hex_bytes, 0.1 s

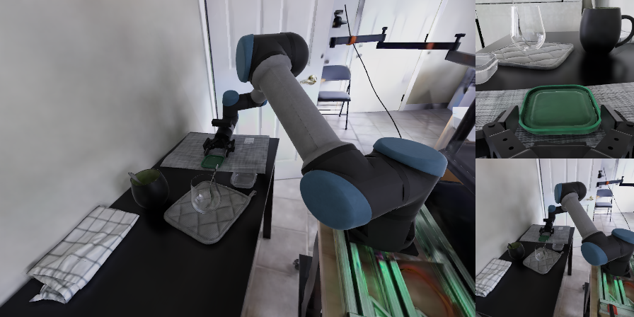R -123 448 733, -24 26 -94, -97 0 25, 82. Camera 467, -3 54 84, 100 6 0

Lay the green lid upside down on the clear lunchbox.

8137FE7F9800800800181
